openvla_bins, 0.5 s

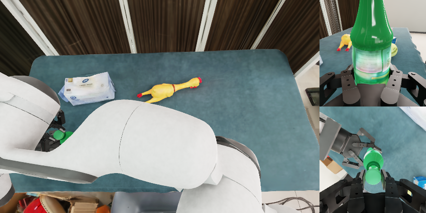R -340 86 640, 2 43 90, 68 -67 30, 29. L -338 147 781, 94 -15 31, 28 87 -41, 54. Camera 866, -3 -43 -90

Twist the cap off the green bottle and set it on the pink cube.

128 128 128 128 128 128 0 128 128 128 128 128 128 42
